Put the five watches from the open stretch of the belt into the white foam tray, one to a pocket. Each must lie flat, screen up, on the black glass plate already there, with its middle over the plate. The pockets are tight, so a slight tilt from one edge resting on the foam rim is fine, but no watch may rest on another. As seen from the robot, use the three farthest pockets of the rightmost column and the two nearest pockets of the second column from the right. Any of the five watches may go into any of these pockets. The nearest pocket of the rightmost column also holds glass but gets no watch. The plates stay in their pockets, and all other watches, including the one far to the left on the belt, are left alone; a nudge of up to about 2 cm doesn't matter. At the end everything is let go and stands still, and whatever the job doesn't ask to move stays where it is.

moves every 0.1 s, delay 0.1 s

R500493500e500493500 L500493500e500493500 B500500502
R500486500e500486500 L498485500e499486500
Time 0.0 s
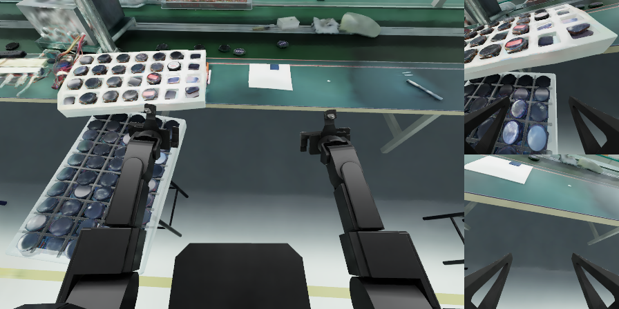C560 R576628346508554584599484500099e582603229 L439623349491551586598518499099e433602231

R500479500e500479500 L498478500e499479500
R500473500e500473500 L498473500e499473500
R500469500e500469500 L498469501e499469500
R500465500e500465500 L498465500e500465500
R500462500e500461500 L499462500e500461500
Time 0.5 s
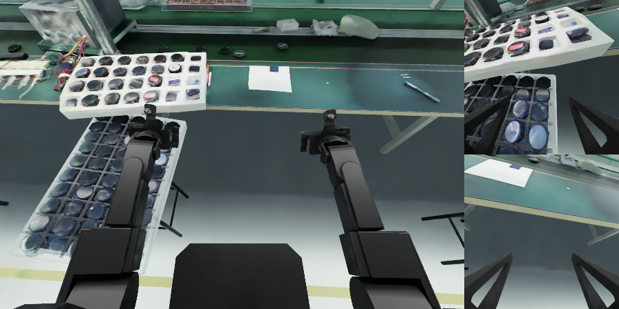C560 R571631350508554584599484501099e577606232 L434626352491551585598518499099e428605234

R500458501e500457500 L499457501e500457500
R500458501e500453500 L499457501e500453500
R501458501e499449500 L498457502e501450500
R500458501e498446500 L499456502e503446500
R499458501e497442499 L499456502e504443499
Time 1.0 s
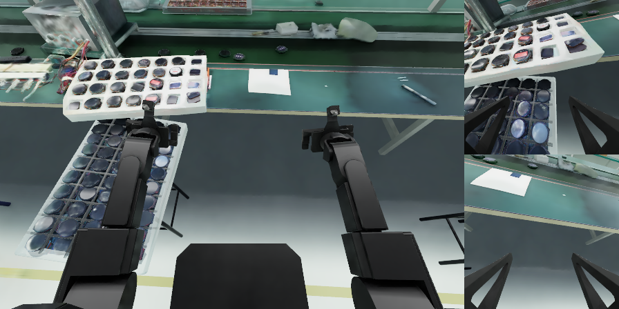C560 R572626348509554583599484500099e579605231 L436622351491552585598518499099e428604233

R499458502e496439499 L499454503e505439499
R499457502e495435499 L498454503e506435499
R499464502e493438499 L499461504e507439499
R499470503e492442499 L499468504e508442498
R500469502e492438499 L499468502e509438498
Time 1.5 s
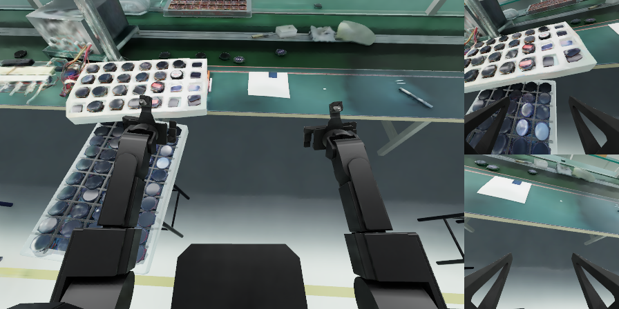C560 R573621348509554584599484500099e581604231 L436617351491551585598518499099e428603233

R500471502e492441499 L499470502e509441498
R499467502e492437499 L499466502e509437498
R500471502e492440499 L498470502e509440498
R499467502e492436499 L499466502e509436498
R500470502e492439499 L498469502e509439498
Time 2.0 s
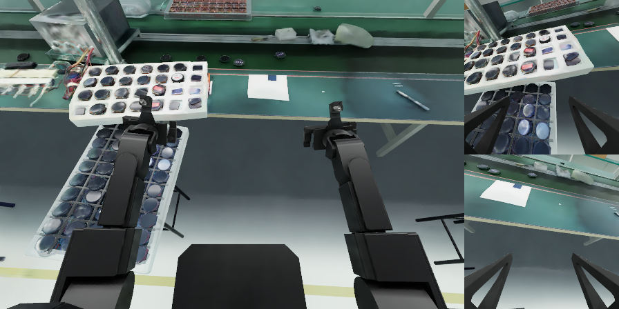C560 R573622345508554584599484501099e582604228 L437617347491552585598518500099e429603230

R499473502e492442499 L499472503e509442498
R500469502e492438499 L498468502e509438498
R499471502e492441499 L498470502e509441498
R499472502e492442499 L498471502e509442498
R500476502e492445499 L498475502e509445498
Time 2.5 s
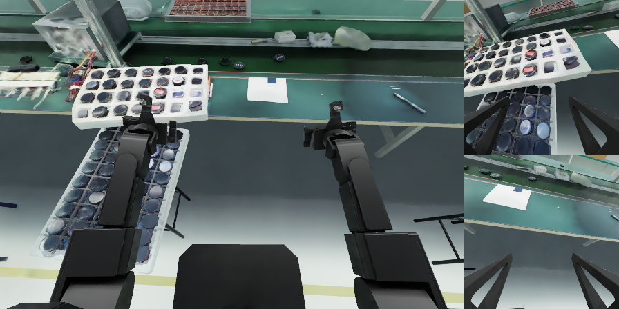C560 R575623349509554584599484500099e583605232 L438618352491551586598518499099e429604235

R500478502e492448499 L498477502e509448498
R500482501e492451499 L498481501e508451498
R500482501e492454499 L498483500e508454498
R500482500e493457499 L498483500e507457498
R500483500e493460499 L499484500e507460498
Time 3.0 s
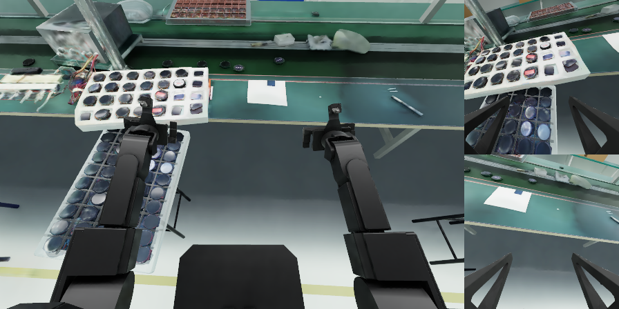C560 R575625350508553584599484500099e583605233 L438620353492550586598518499099e430605235

R501482500e494462499 L499484500e507463498
R501483500e495465499 L500483500e507466498
R501482500e496468499 L500483500e505468498
R502483500e497470499 L500483500e504471499
R501483500e497473499 L500484499e503473499
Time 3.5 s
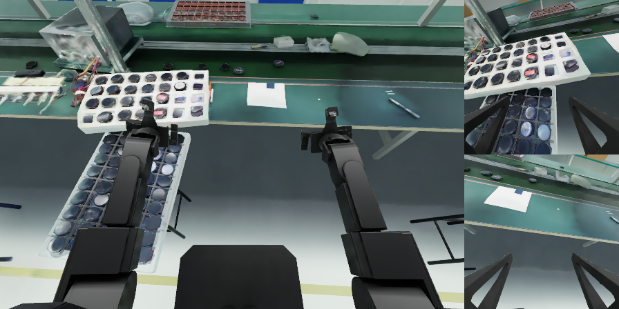C560 R575628348509554584599484499099e581605230 L438623353492550586598518498099e429604234

R500484499e498476499 L500483499e502476499
R500483500e499479499 L500484499e501479499
R500483500e499482500 L500485499e501482499
R500486500e499485500 L500488499e501485499
R500490500e499488499 L500491499e501488499
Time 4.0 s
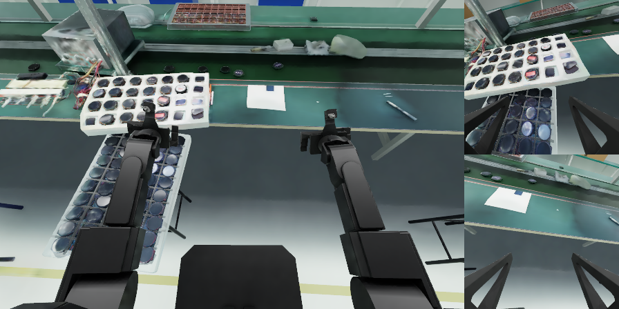C560 R575633349508554584599484501099e582608232 L438627351491550586598518500099e432608233

R500492500 L500494499
R499496500 L500497499
R499497501
R499499501
hold
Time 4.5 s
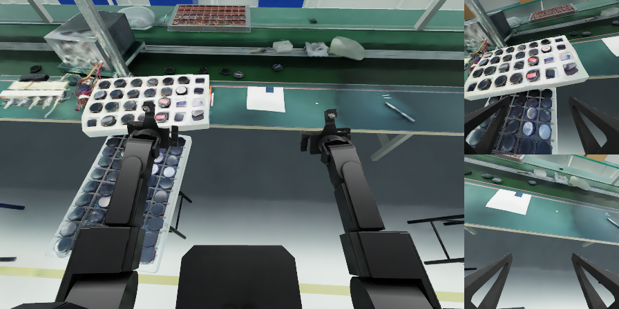C559 R574631347508554584599484501099e581606230 L437625350491550586598518500099e431605232

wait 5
B505500499
B510501497
B515501495
B518501494
B520501494
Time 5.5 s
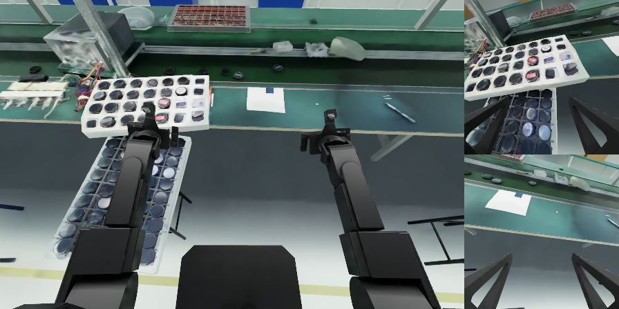C560 R575631348510554584599484499099e579606230 L438626352492551586598518498099e430606234

L500498501 B520501493
L500498501 B520502493
L500498501 B520502492
L500498501 B520502493
L500498501 B520502493
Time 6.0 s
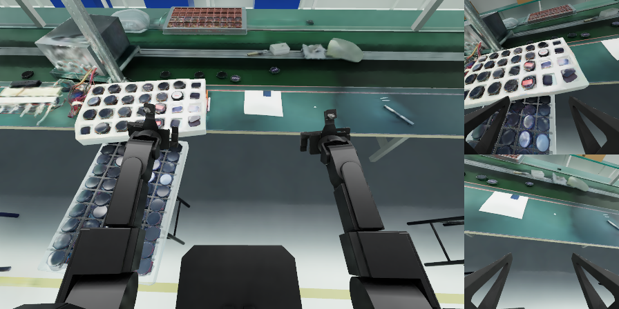C560 R573630350509554584599484500099e578605232 L436624353492551586598518499099e428604235

B520502493
B521502493
B521502493
B521502492
B520502492
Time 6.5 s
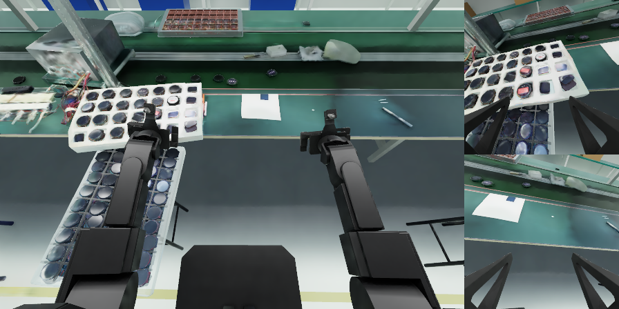C560 R575630350509554584599484500099e581605233 L438625354492551586598518499099e431604235

B520502493
B520502493
B520502493
B520502493
B520502493
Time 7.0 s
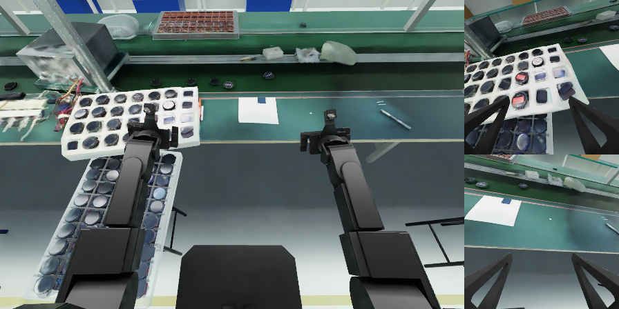C560 R572630352507554584599484503099e581605235 L435625352489551586598518502099e431604234

B520502493
B520502493
B520502493
B520501493
B520501493
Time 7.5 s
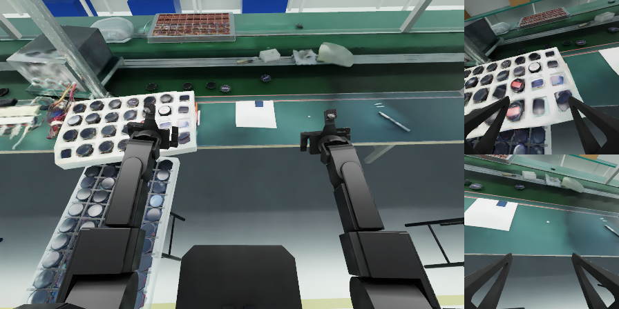C560 R573629354509554584599484500099e579604236 L436624357492551586598518499099e429604239

B520501492
B521501493
B521501492
B521501493
B521501493
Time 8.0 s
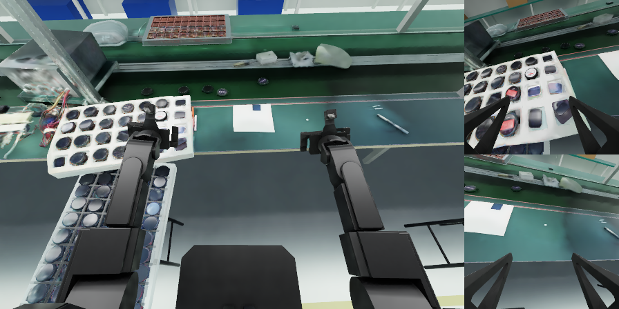C560 R572629345509554584599484500099e578604227 L435624348492551586598518499099e428604230

B520500493
B520500493
B520500493
B520500492
B520500493
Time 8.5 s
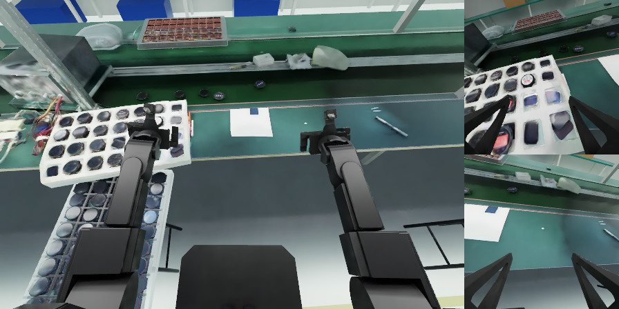C560 R576631350509554584599484500099e582606233 L439626354492551586598518499099e432605235

B520500493
B520500493
B520500493
B521500493
B521500493
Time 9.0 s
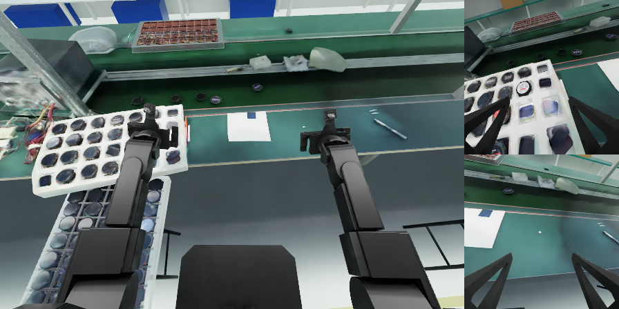C560 R576633346509554584599484499099e581608228 L439628350492551586598518499099e432607232

B521500492
B521500493
B520500493
B520500493
B520500493
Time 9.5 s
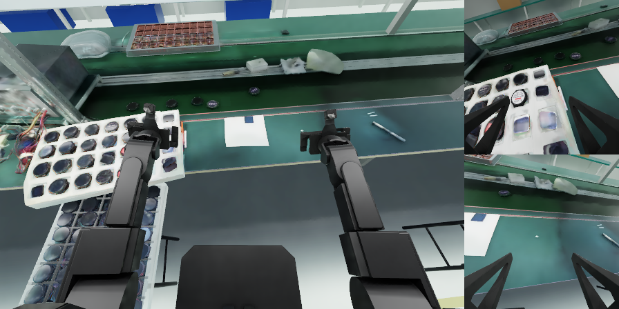C560 R574630348509554584599484500099e579605231 L437625352492551586598518499099e430605234

B520500493
B520500492
B520500492
B521500493
B521500493
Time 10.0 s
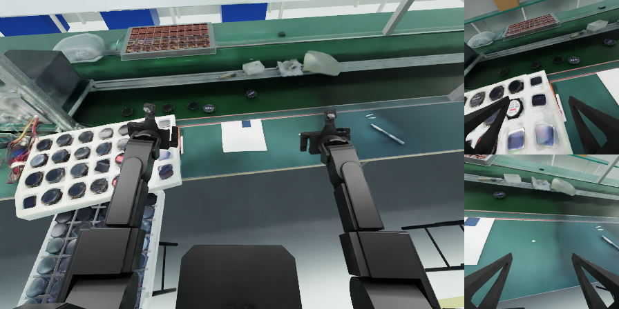C559 R575630350509554584599484500099e581605233 L438625353491551586598518499099e432604235

B521500493
B521500493
B520500493
B520500493
B520500493
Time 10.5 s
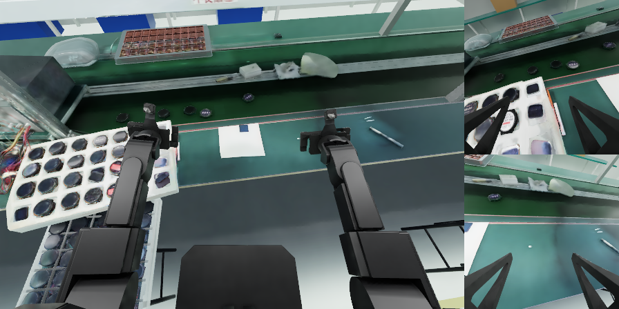C560 R575634345508554584599484500099e582609228 L438629348491551586598518500099e432608230

B520500493
B520500493
B521500493
B521500493
B521500493
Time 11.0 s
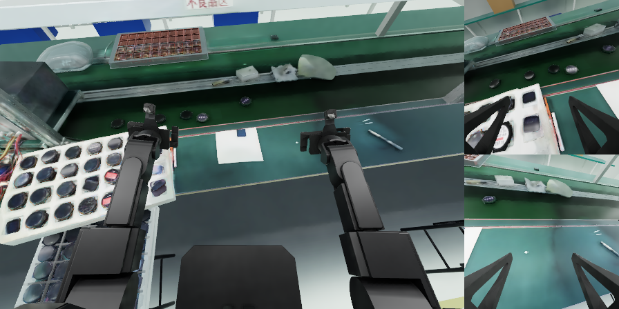C560 R576630346510554584599484499099e580605229 L439625352493551586598518498099e430605233

B521500493
B520500493
B520500493
B520500493
B520500492
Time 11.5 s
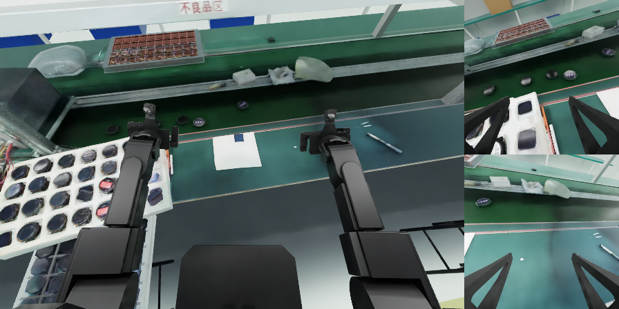C559 R573631352508554584599484501099e580606234 L436625354491551586598518500099e430605236

B520500493
B521500493
B521500493
B521500493
B521501493
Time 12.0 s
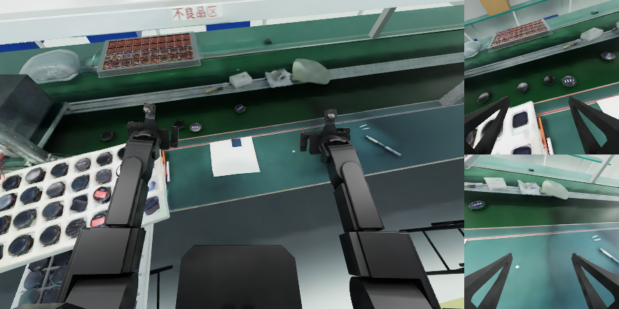C560 R577631347509554584599484500099e582606229 L440626351492551586598518499099e432606232

B520501493
B520501493
B520500493
B520500492
B520500493
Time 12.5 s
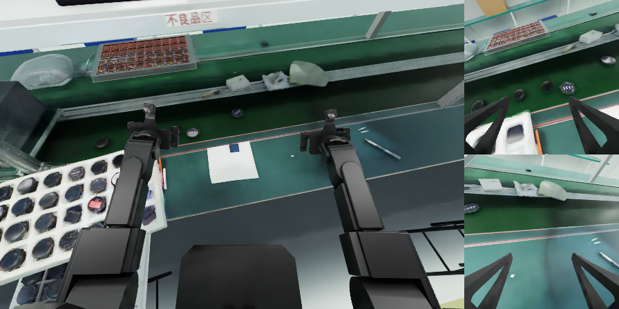C560 R574634352509554584599484500099e580609234 L437629355492551586598518499099e430609237

B521500493
B521500492
B521500493
B521500493
B520500493
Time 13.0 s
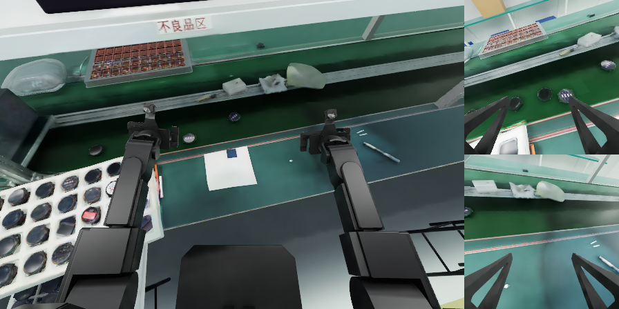C560 R575630349509554584599484500099e581605232 L438625352491551586598518499099e431604234

B520500493
B520500493
B520500493
B521500493
B521500493
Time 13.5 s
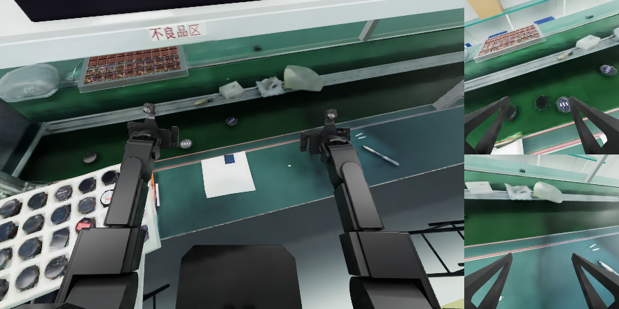C560 R578631350509554584599484500099e583606232 L441625353492551586598518499099e434605235

B521500493
B521500493
B520500492
B520501493
B520501493
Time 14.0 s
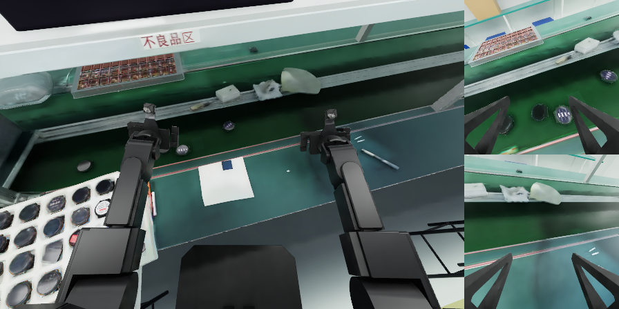C560 R575632350508554584599484501099e582607232 L438626351491551586598518500099e432606233

B520501493
B521500493
B521500493
B521500493
B521500493
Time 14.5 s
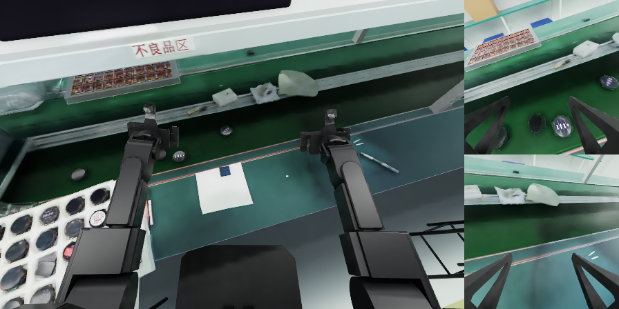C560 R575632349509554584599484500099e581607231 L439627352492551586598518499099e432607234

B520500493
B520500493
B520500493
B520500492
B521500492
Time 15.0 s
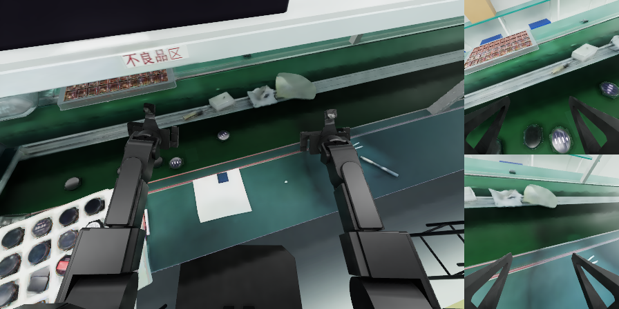C559 R574630351508554584599484500099e581606234 L438625354491551586598518500099e431605236

B521501493
B521501493
B521501493
B520500493
B520500493
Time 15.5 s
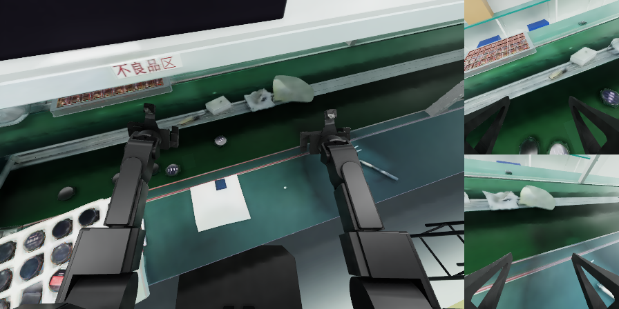C560 R575631350508554584599484501099e581606232 L438625352491551586598518500099e432605234

B520500493
B520500493
B521500493
B521500493
B521500493
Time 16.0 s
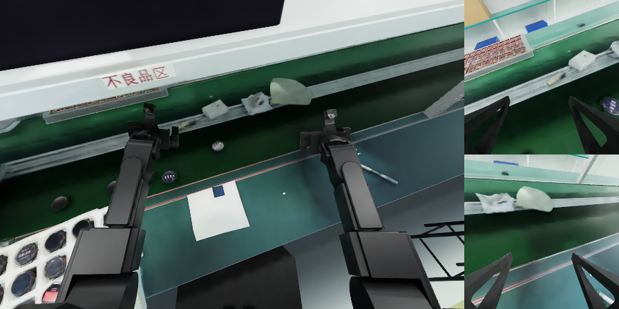C560 R571630348509554584599484499099e576605230 L435625352492551586598518499099e427604234

B521501493
B521501493
B516500495
B511500497
B506500498
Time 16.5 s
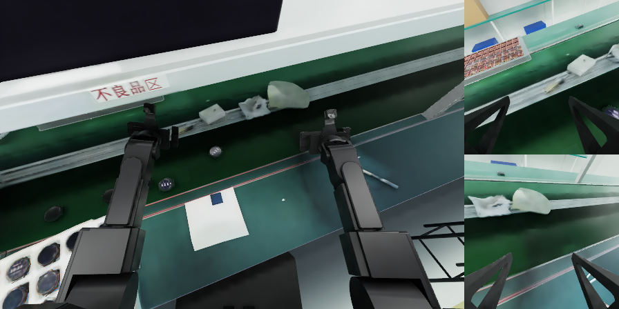C560 R573631349508554584599484501099e580606231 L436626351491551586598518500099e430606233

hold
hold
hold
hold
L507501499497501500481
L513503498494502500482
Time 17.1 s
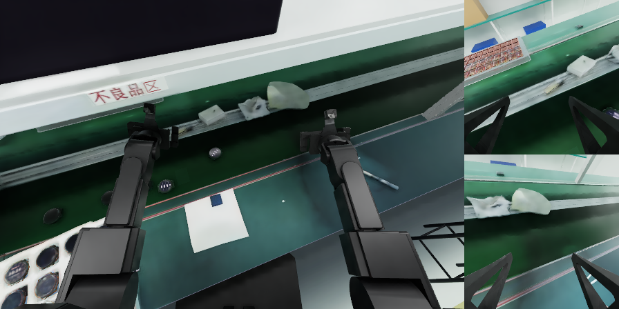C560 R573631349508554584599484501099e580606231 L436626351491551585598518500095e430606233

L527504498490504500490
L539505498487506499500
L553505498484508498500
L557506496481509498500
L565508496478510498500
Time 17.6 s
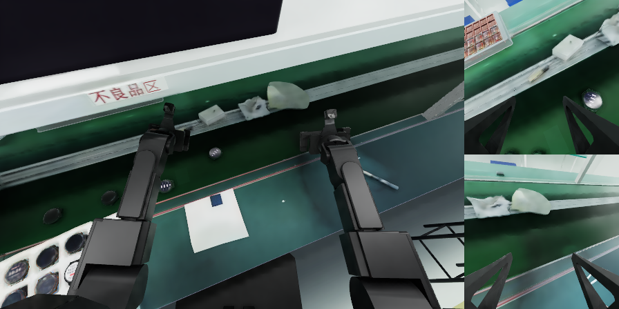C560 R573631349508554584599484501099e580606231 L451633347497573569598515488079e435606239

L570512495475511498500
L564523496475510498500
L553531496477509498500
L531539494480507499500
L518540494484506499500
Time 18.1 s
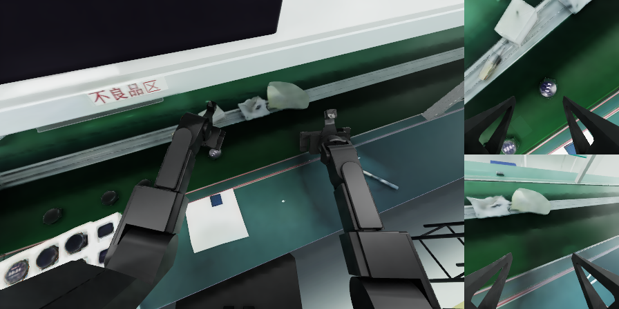C560 R573631349508554584599484501099e580606231 L478641346507594534595505468079e447604254

L508534495490503500500
L505527497495501500500e496495509
L505517497e495496505
L501510497
L495504499
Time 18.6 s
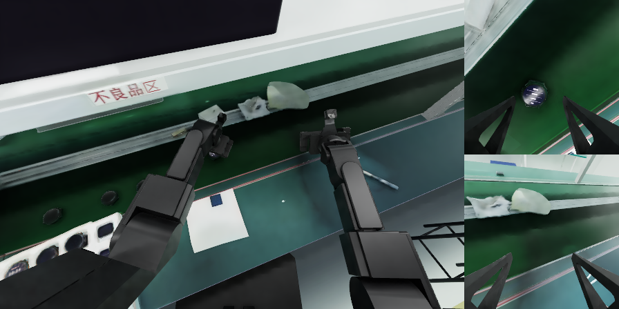C560 R573631349508554584599484501099e580606231 L484654344510597523593500463079e448602260

L495502500
L497500500
L497500500
L497500501
L497500500
L498500500
hold
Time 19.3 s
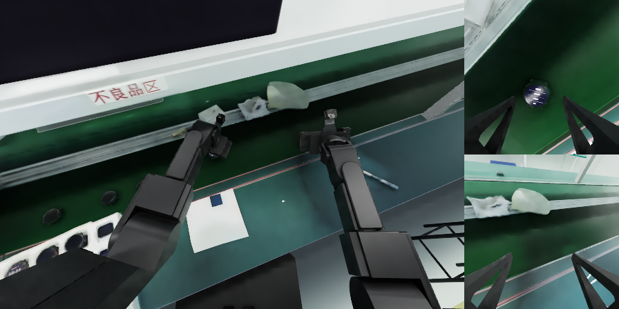C560 R573631349508554584599484501099e580606231 L482655344509597523593500463079e448601260

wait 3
L498503500
L496508500
L495511499
L496511499
L499507499
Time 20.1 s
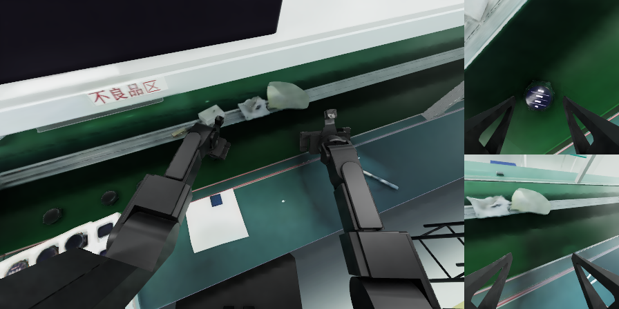C560 R573631349508554584599484501099e580606231 L481658344509597523593500464079e447601260

L500504500
hold
hold
L501498500
L501498500
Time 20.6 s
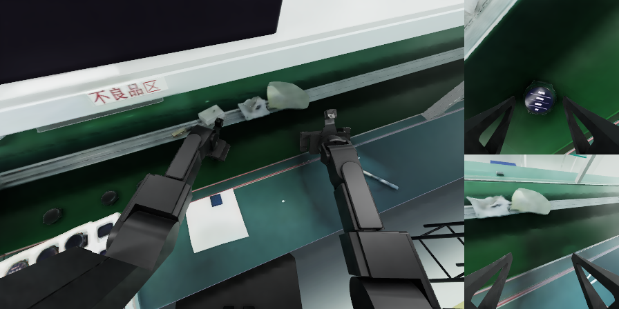C560 R573631349508554584599484501099e580606231 L481660344509597522593500464079e447601261

L501498500
L500498501
L501498501
L501498500
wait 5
L500500500501500500462
L500500499500500500462
L500500498500500500475
L500499500500500500490
L500499500500500500490
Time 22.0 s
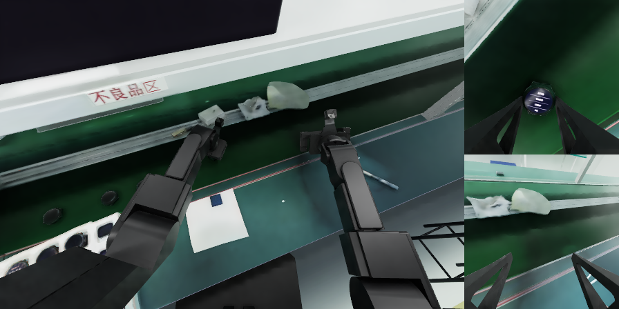C560 R573631349508554584599484501099e580606231 L481660344509597523593500463053e447601261

L500499500500500500490
L500493500
L500486500
L500471501502498499490
L499462501502496499490
L492455493502491499490
L484451487503487499490
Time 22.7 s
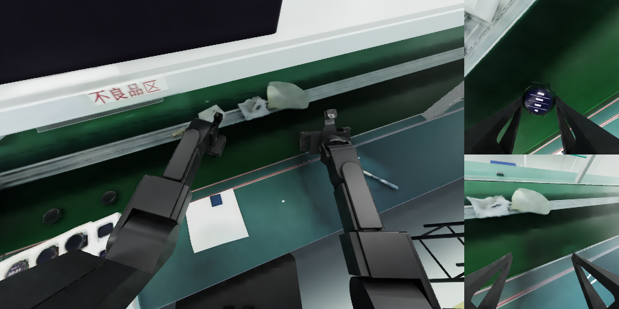C560 R573631349508554584599484501099e580606231 L480650343507598521594501467053e446602258

L470465471504485498490e484510463
L457480460503483499490e477511452
L445493451501483501490
L446495451502482500490
L449493453502482500490
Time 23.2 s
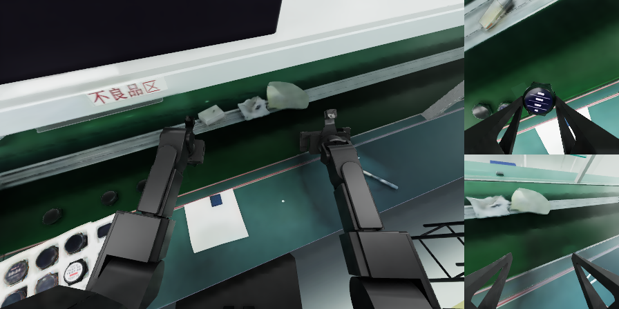C560 R573631349508554584599484501099e580606231 L462641325502597523600499495053e440607239

L447493453502482501490
L446494453502482502490
L446494451501482501490
L447495451501482501490
L447494452502482501490
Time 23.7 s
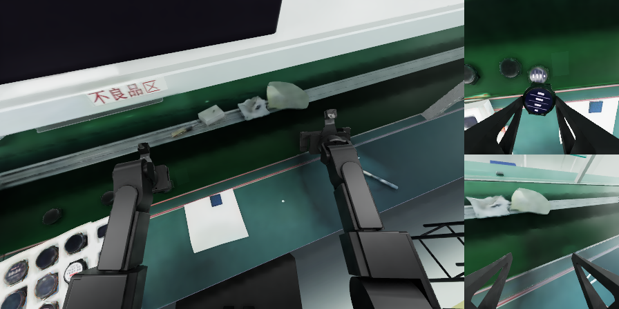C560 R573631349508554584599484501099e580606231 L438641301494597522596500527053e434607213

L448495451501482500490e482483452
L447495450500482501490e481481454
L449495456500485503490
L458496461501487501490
L468502469501493500490
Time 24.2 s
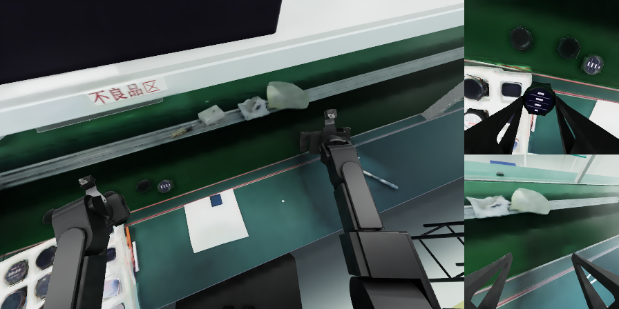C560 R573631349508554584599484501099e580606231 L414641278487597520584500554053e428600191

L470506472
L478511481e483484484
L485516486e485489491
L493514492
L499511495
